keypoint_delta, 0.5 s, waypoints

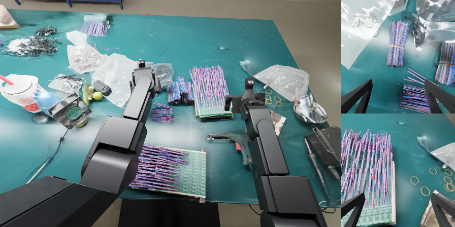R 307 519 383, 10 55 83, 99 -16 -2, 99. L -95 551 427, -7 94 34, 98 0 20, 78. Base. Camera 651, 2 87 50, 100 -3 0

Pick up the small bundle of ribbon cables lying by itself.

R500500500500500500500500500 L494527519503497500510498517
